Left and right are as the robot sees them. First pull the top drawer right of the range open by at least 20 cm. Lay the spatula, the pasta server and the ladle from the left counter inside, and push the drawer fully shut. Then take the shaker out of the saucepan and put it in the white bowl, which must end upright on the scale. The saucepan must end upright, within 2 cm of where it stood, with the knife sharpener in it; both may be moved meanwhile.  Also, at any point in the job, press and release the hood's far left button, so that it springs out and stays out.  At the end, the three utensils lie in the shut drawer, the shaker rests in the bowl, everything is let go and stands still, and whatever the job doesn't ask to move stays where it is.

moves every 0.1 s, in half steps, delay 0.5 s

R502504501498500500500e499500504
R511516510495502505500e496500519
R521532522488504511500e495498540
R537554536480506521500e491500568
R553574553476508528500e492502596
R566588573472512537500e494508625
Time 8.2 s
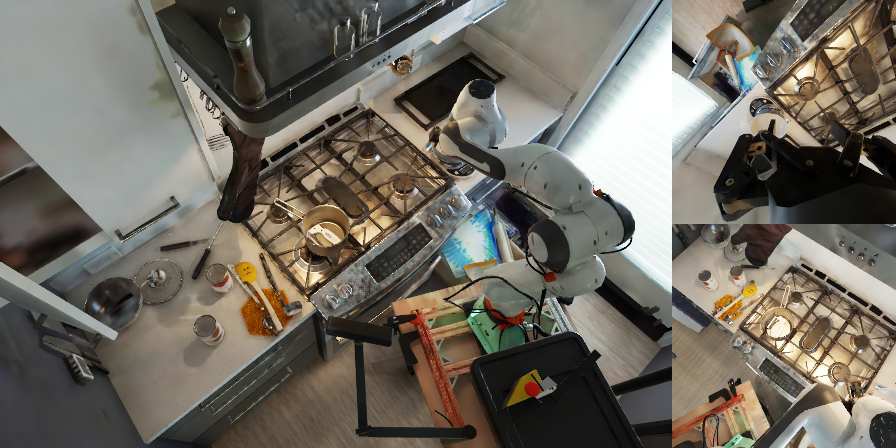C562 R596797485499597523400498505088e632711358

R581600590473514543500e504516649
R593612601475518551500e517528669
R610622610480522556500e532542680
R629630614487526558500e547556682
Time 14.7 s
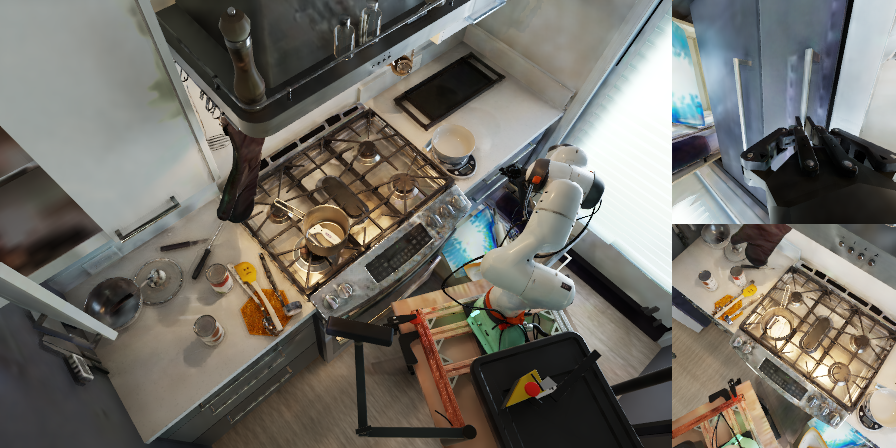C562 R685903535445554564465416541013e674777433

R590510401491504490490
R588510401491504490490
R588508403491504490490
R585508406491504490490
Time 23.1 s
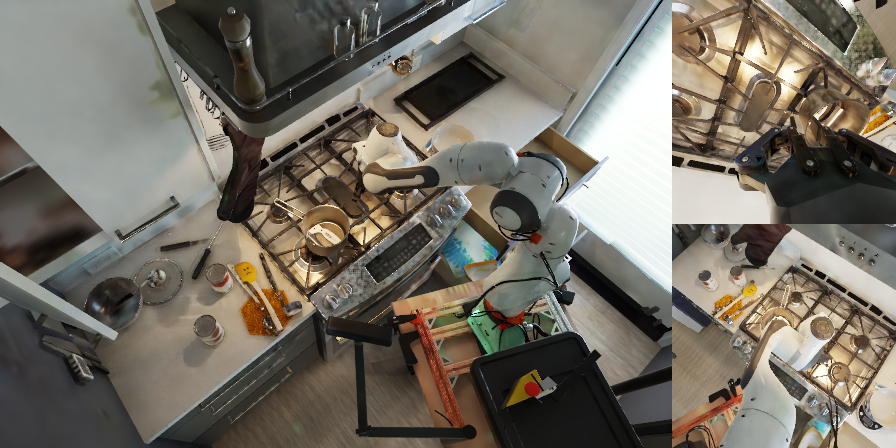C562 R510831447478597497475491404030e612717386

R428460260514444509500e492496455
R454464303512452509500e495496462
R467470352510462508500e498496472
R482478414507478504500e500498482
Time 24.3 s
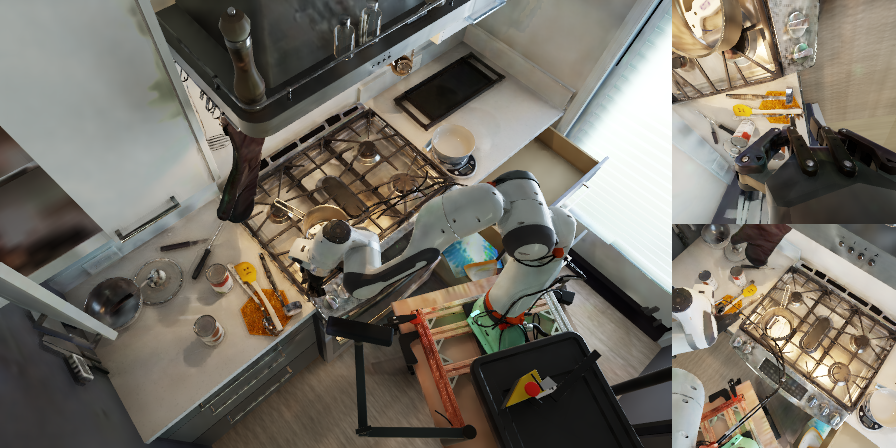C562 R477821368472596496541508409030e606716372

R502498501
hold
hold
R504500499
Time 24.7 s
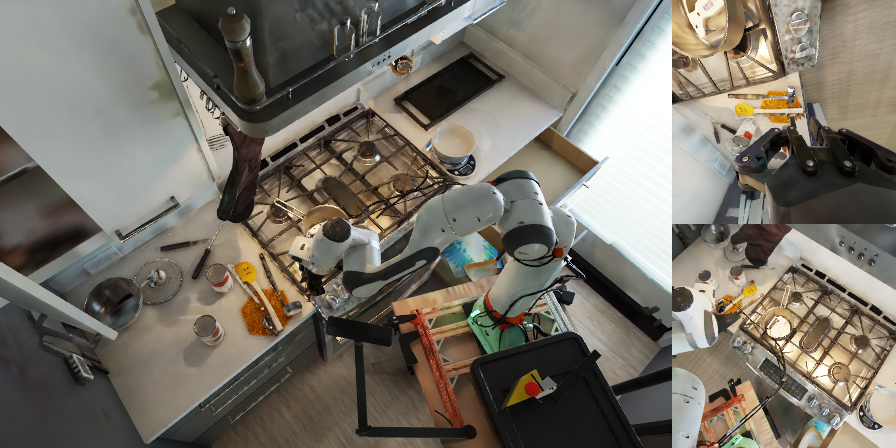C562 R477820369471596496540508409030e606716372

R504502499
R504502499
R504502499
R504502499
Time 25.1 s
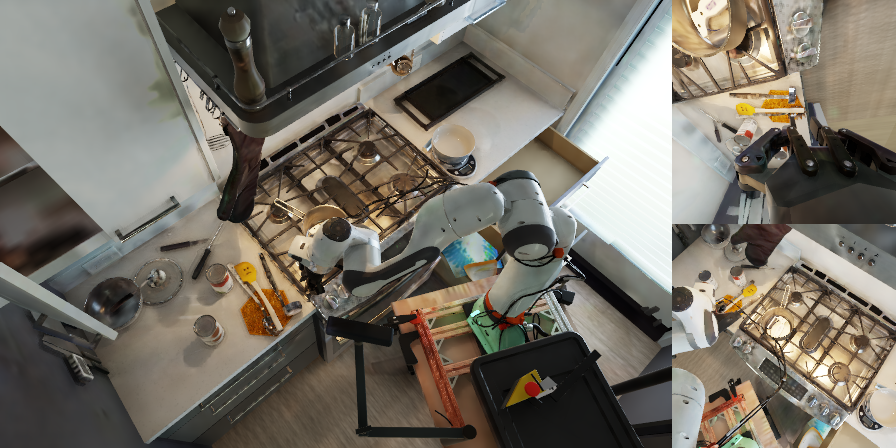C562 R477820370471596497541509409030e606716372

R504502499
R496530499500500498522
R487558499497500497522
R477582499497502497519
R466602496493504497510
R455610492492504500500
R450606489492504500500
R452580489492504502500
R452566487492504502500
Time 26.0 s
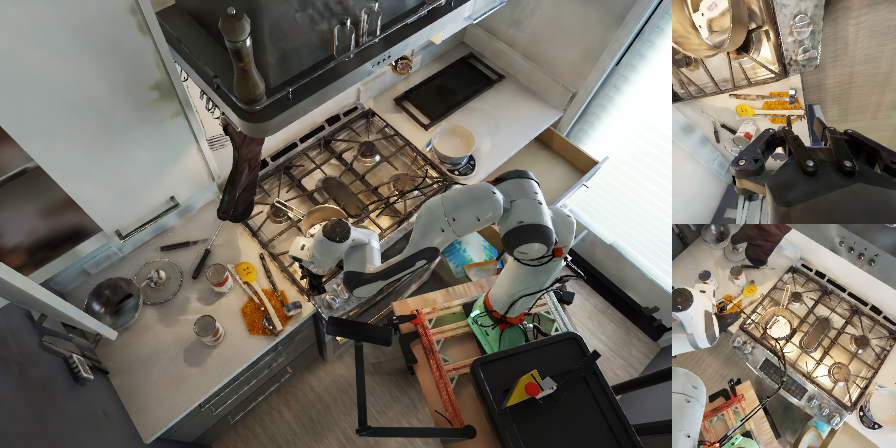C562 R477824370473596498542510410051e604717374

R454556488494504501500
R458550489494504501500
R460548489494504501500
R463544490
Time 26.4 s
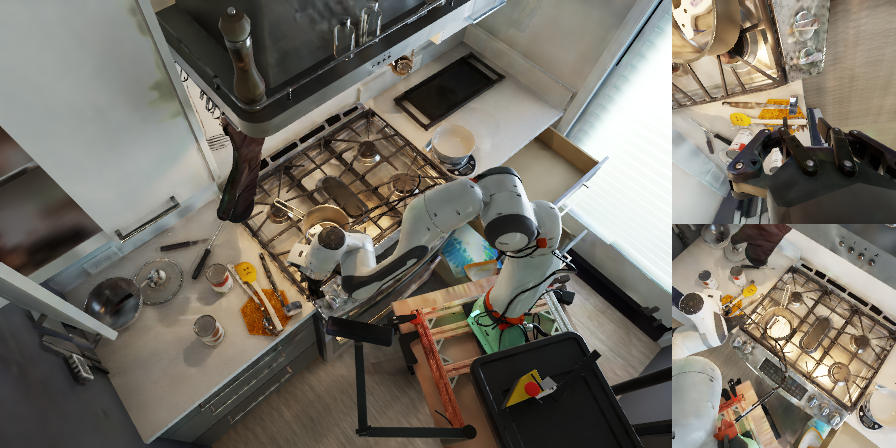C562 R475838371475597497542508409052e597722380

R465540490
R467536491
R469534489
R469534491
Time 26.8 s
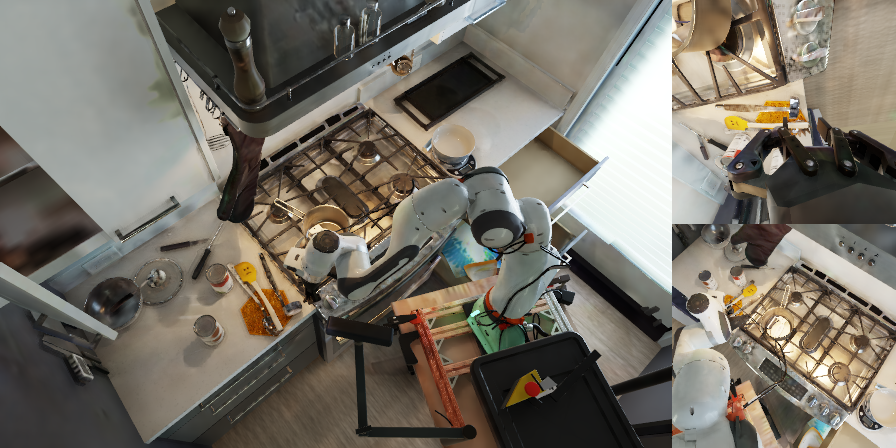C562 R473844371476597495541506409052e592726383

R471534490
R473528490
R475524489
R475518489
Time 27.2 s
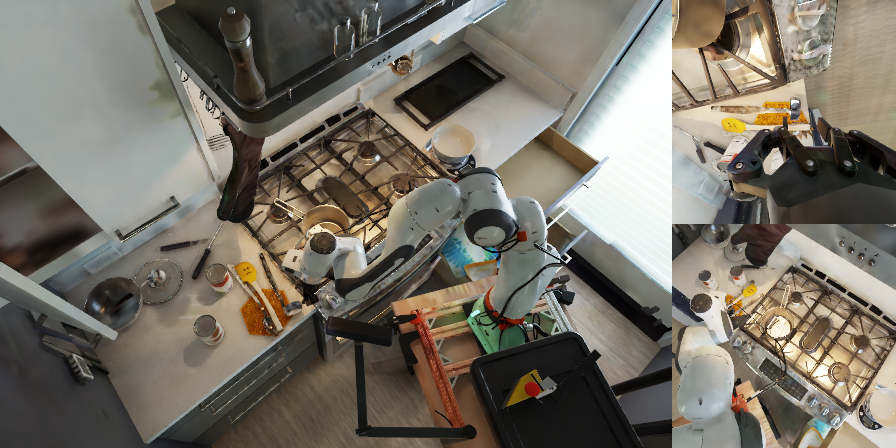C562 R471847371476597494541505409052e589728385

R477516491
R480516492
R486512495
R491506498
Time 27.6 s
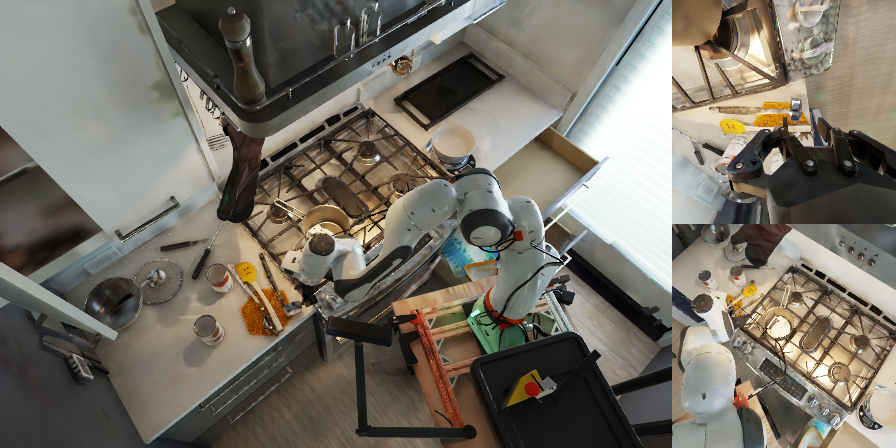C562 R471849371476597494541505409052e588729385

hold
hold
R502496501
R504496501
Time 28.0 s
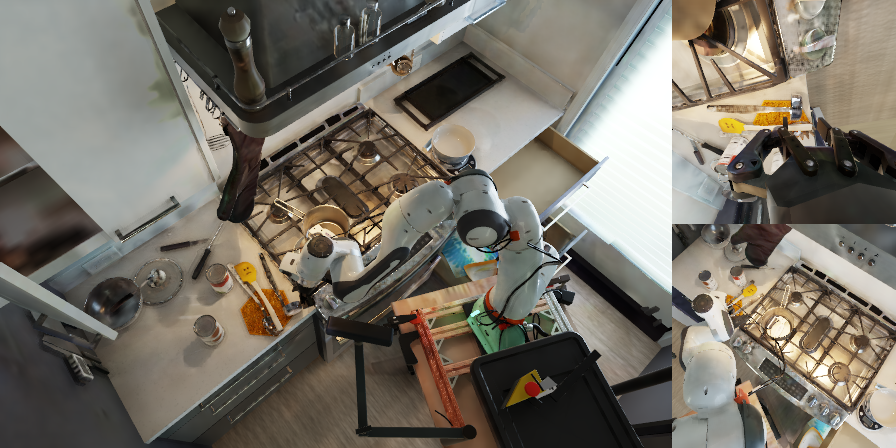C562 R468851370475597494540504408052e586731386

R506498501
R506498501
R506498501
R506498501
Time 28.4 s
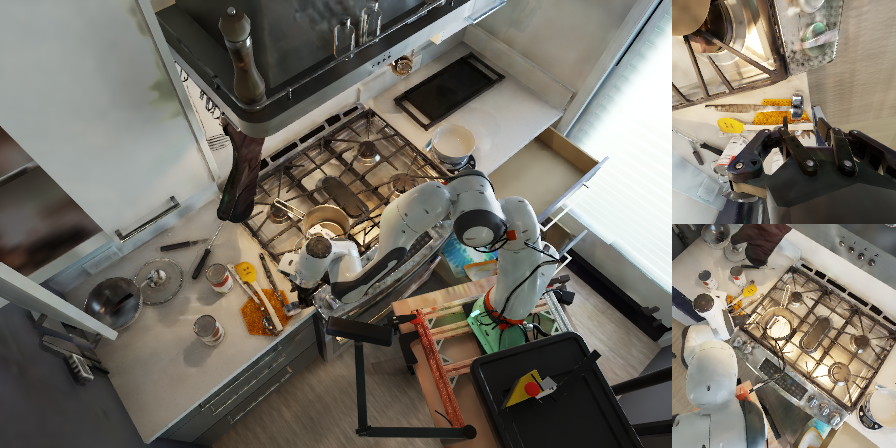C562 R467852370474596493540504408052e585732386

R506498501
R506498501
R498526499
R491556496
R486568495
R477588491
R469596489
R465584492
R466568494
R468546495
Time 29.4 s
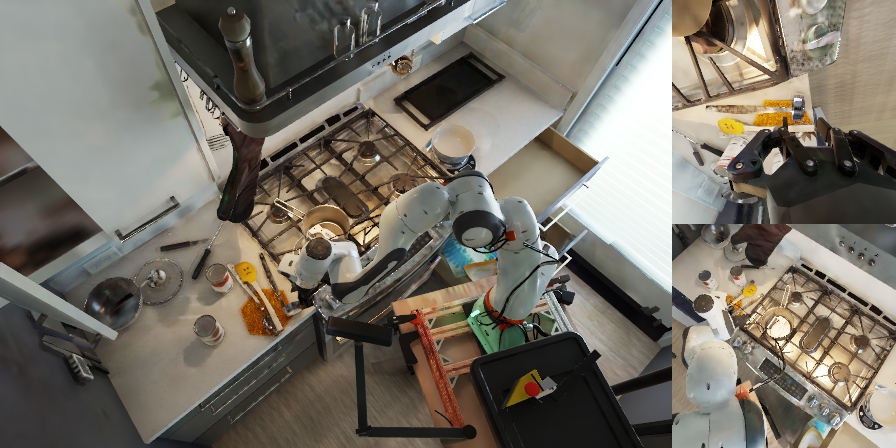C562 R467855370475597495540506409052e583733386

R473530498
R477518499499502502460
R479512499499502502460
R483510498498502500460
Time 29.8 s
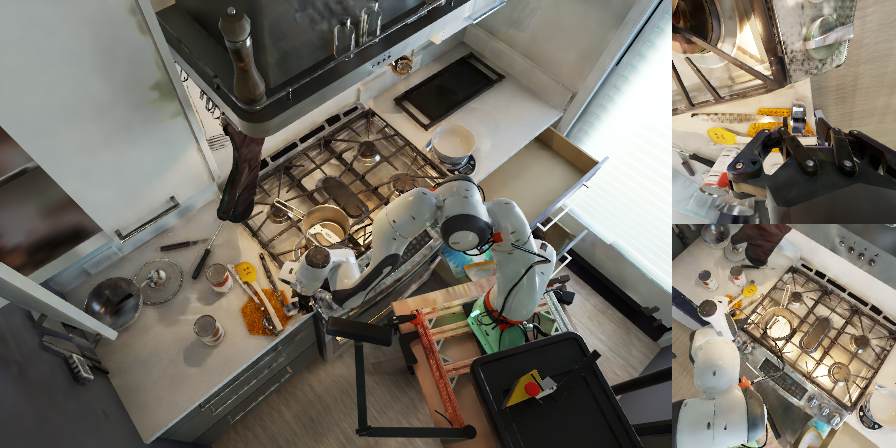C562 R466867369475597494540505409052e578739386

R484510500498500500462
R485512499498500500470
R485512499498500500475
R486462501498500500475
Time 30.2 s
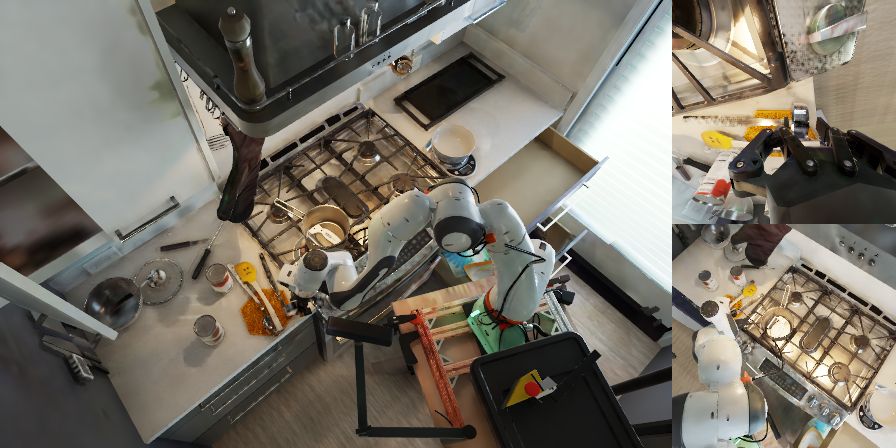C562 R465869369475597494540505409039e576741387

R487414505498500500475
R496368519
R516336533
R535322551
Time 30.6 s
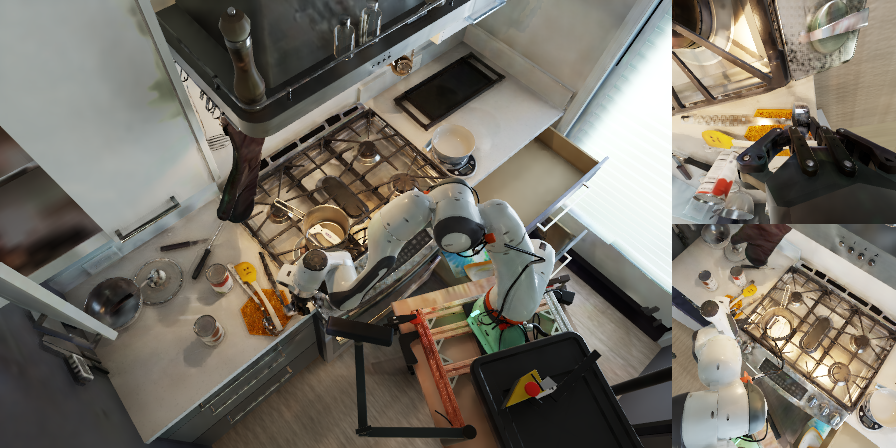C562 R464869369475597494540505408026e576741387

R543368541503496493490
R553376543504496493490
R559378542503496493490
R562364547501496494490
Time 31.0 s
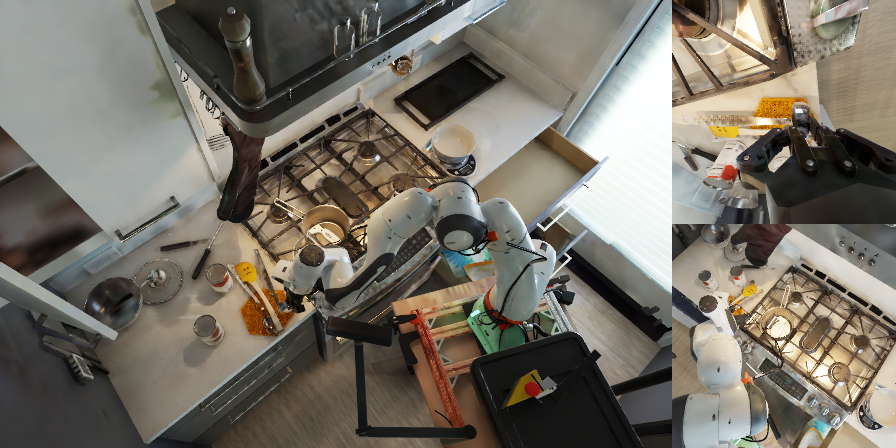C562 R459857370472596493539504408026e579738387

R558394538503496493490
R553432523503496493490
R544470502503496493490
R539494489500494492490
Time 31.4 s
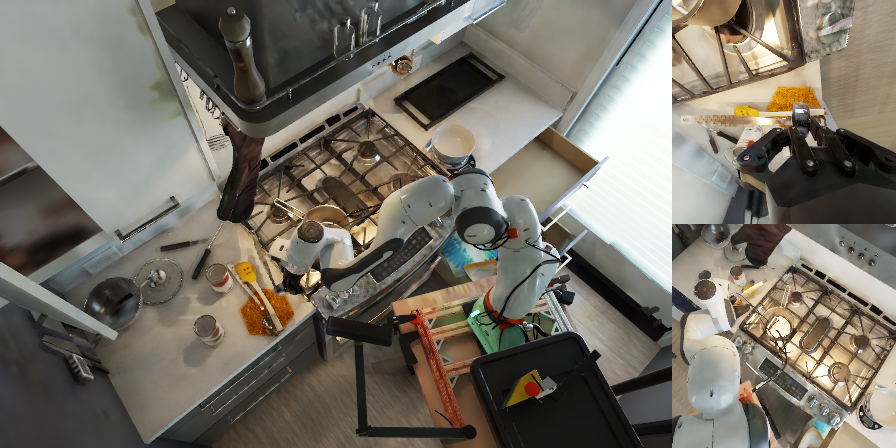C562 R460837378472596493538505408026e588730387

R537502489498494492490
R535500492499496494490
R530496495
R522492499
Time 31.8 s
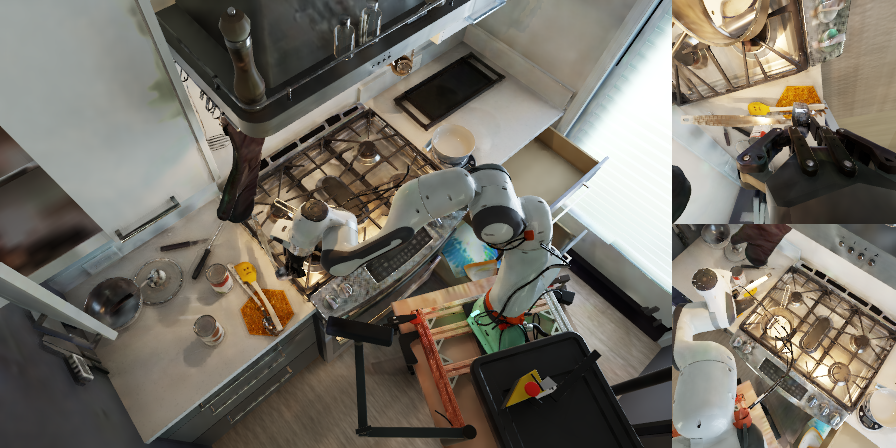C562 R463823384472596495538506408026e594725385

R515492501
R506494501
hold
hold
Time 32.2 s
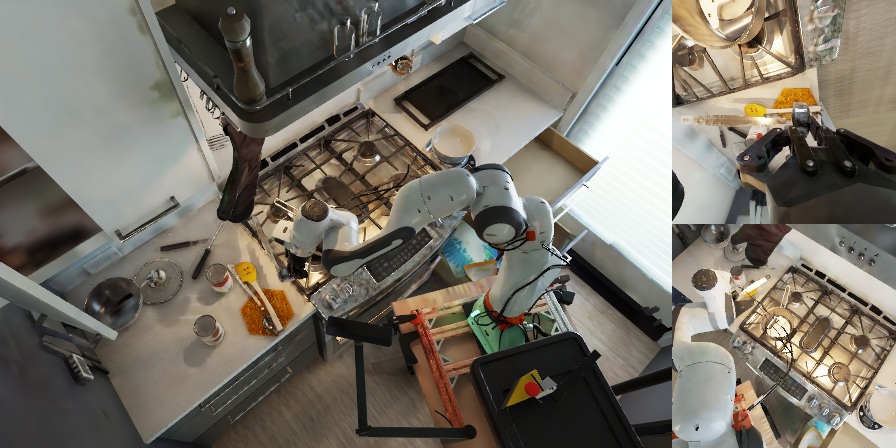C562 R466825382474596493539504408026e596724384

R496502501
R496502501
R496502499
R496502499
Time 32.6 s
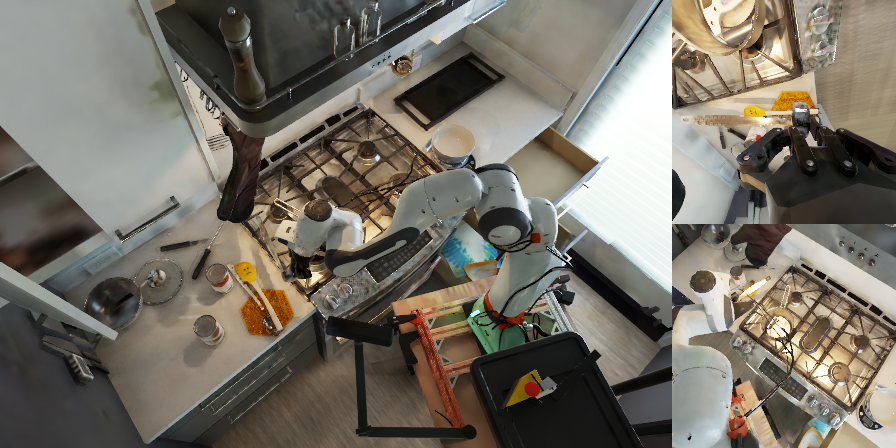C562 R468823382475597494540505408026e597722383

R496502499
R496502499
R496502499
R496502499
R512500524500504500490
R530500549500508500490
R545498568501512498490
R558494581504514499490
R564490582506514499490
R568488579506514499490
R570486578508514498490
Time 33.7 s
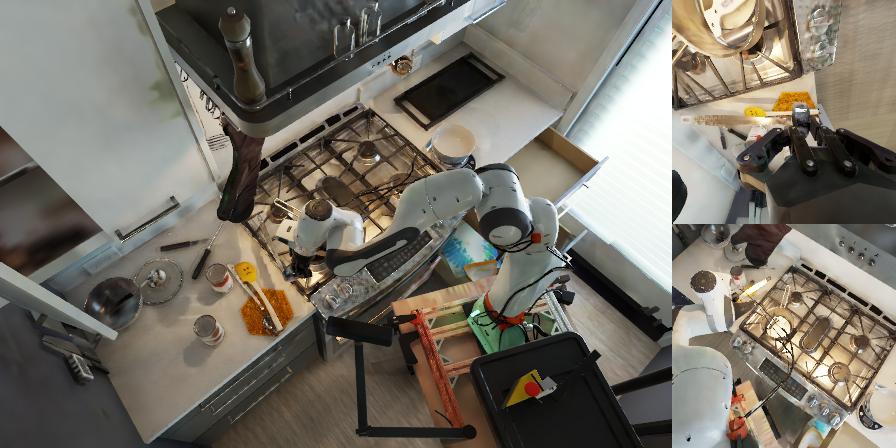C562 R469824384475597493538504408026e598722383

R570488580508516500490
R570488580508516500490
R570488580508516500490
R570488582508516500490
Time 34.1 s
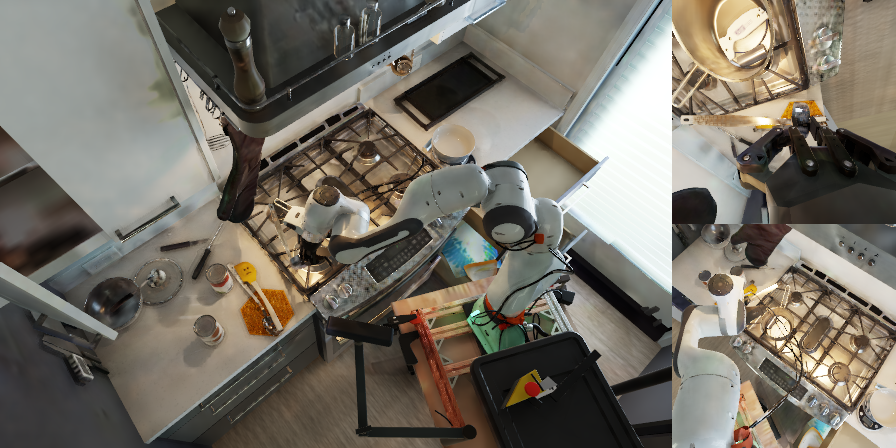C562 R476824396476597494532502405026e602720383

R568488581508516500490
R570490580508518500490
R570490578506518499490
R571490576506518499490
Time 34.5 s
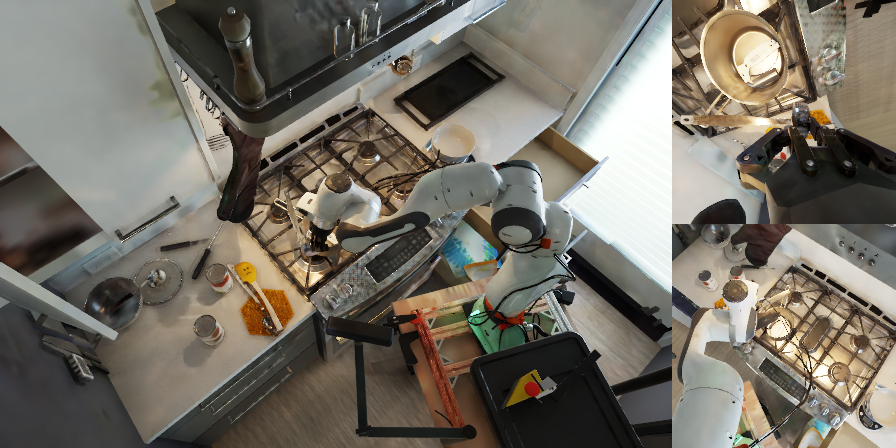C562 R485823408477597497525503403026e607718381

R571490576506518499490
R575490575506520499490
R575488573506520499490
R576488571506520499490
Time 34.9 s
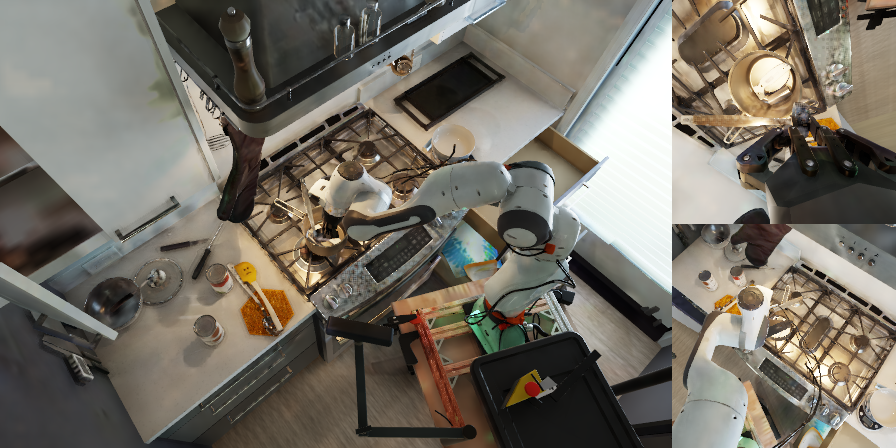C562 R494823419478598500517504401026e611716379

R578488570505520497490
R577490568505520497490
R581492567503522497490
R583492565503522495490
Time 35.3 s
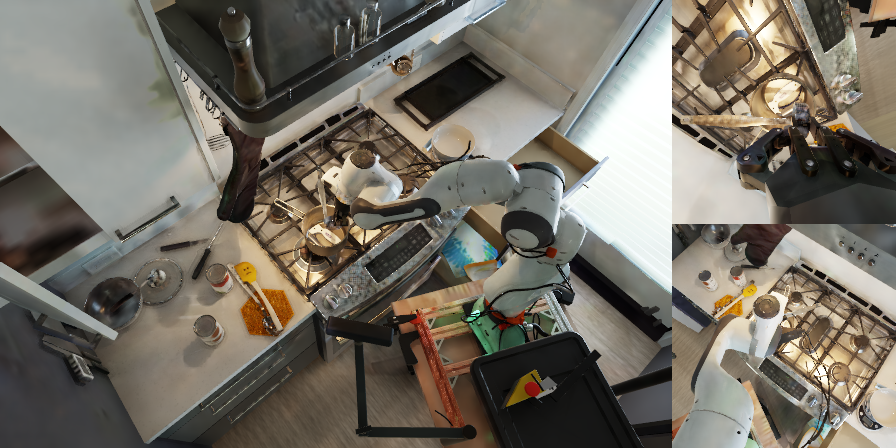C562 R503823431480598503507504400026e614714377

R582492563503522495490
R584490561503524495490
R586490560501526496490
R585490556501526494490
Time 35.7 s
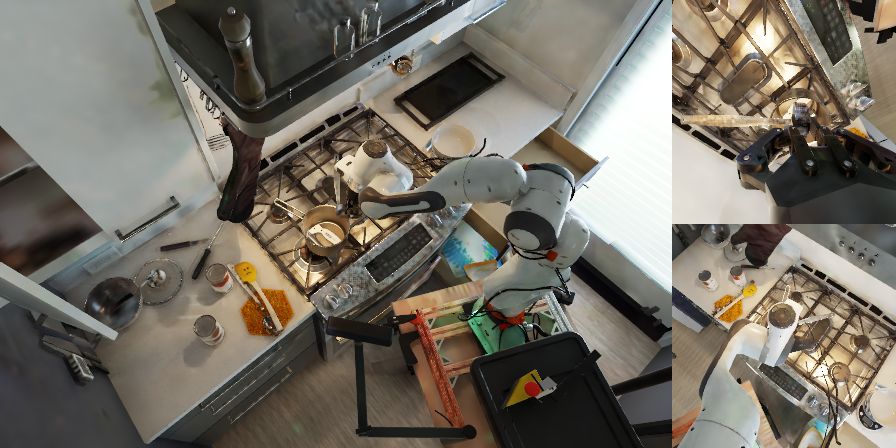C562 R513823441481598506497505400026e616714376

R587492556501528494490
R588492553501530494490
R588494551501530494490
R590494551501530494490
